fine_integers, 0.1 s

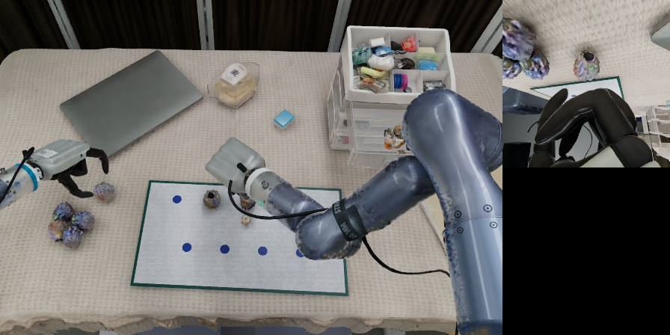R 384 20 119, -9 7 -99, 65 76 -1, 12, tips -14 100 107, -30 117 132, -30 80 81, -46 82 72, -61 84 62. L 421 314 62, -26 -65 -72, 93 -38 0, 52, tips 24 92 119, 42 137 132, 35 83 74, 52 79 71, 66 78 58. Camera 9 -4 871, 49 -1 -87, 0 -100 1
38439,2020,11895,-10537,-28421,-454,1214,-1387,9952,10685,-3021,11691,13197,-3047,8024,8093,-4573,8174,7198,-6078,8358,6160,42130,31449,6168,21364,14412,-8683,5188,2409,9211,11894,4217,13713,13219,3472,8267,7449,5211,7916,7092,6596,7788,5755

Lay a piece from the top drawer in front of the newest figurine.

37231,5928,7747,-7979,-29315,-361,0,-1400,9937,10721,-3021,11689,13196,-3047,8024,8092,-4569,8174,7189,-6078,8358,6160,42159,31350,6142,21362,14404,-8682,5840,2378,9285,11811,4217,13692,13218,3470,8269,7443,5211,7916,7092,6595,7788,5753
